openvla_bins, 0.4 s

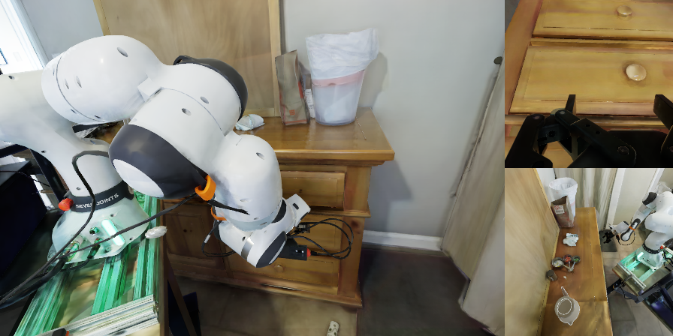R 130 221 877, 25 37 90, -96 -1 27, 88. Camera 347, -11 -88 -46

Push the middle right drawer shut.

done
